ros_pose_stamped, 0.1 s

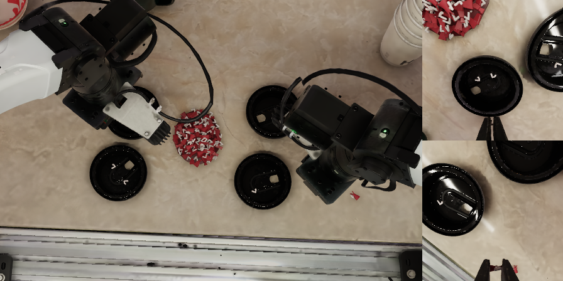R 150 -167 72, 4 11 -99, 68 -73 -5, 13. L 259 138 65, 4 -8 -100, -78 62 -8, 5. Camera 1 6 860, 24 -2 -97, -1 -100 1
right_pose: {position: {x: 0.1499, y: -0.1674, z: 0.0719}, orientation: {x: -0.929, y: -0.364, z: -0.041, w: 0.045}}
right_gripper: {position: 0.0133}
left_pose: {position: {x: 0.2592, y: 0.1376, z: 0.0649}, orientation: {x: -0.431, y: 0.901, z: -0.046, w: 0.001}}
left_gripper: {position: 0.0047}

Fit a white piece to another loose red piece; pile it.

right_pose: {position: {x: 0.1823, y: -0.1258, z: 0.0928}, orientation: {x: -0.960, y: -0.197, z: -0.108, w: 0.166}}
right_gripper: {position: 0.0099}
left_pose: {position: {x: 0.2674, y: 0.1155, z: 0.0926}, orientation: {x: -0.561, y: 0.806, z: -0.187, w: -0.023}}
left_gripper: {position: 0.0009}
